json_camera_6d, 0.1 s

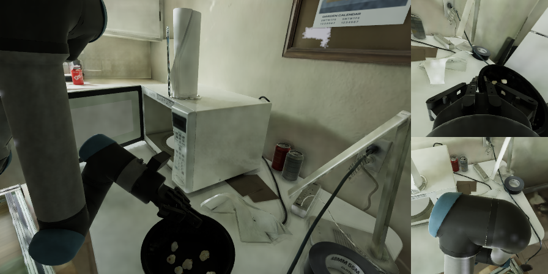R -27 191 475, 82 58 -1, -7 8 -99, 14. Camera 471, 7 -92 -38
{"arm": {"position": [-0.027, 0.191, 0.475], "rotation": [0.572, -0.814, -0.105, -0.070, 0.080, -0.994], "gripper": 0.014}}

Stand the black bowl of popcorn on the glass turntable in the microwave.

{"arm": {"position": [-0.076, 0.138, 0.535], "rotation": [0.543, -0.838, -0.050, 0.045, 0.089, -0.995], "gripper": 0.000}}
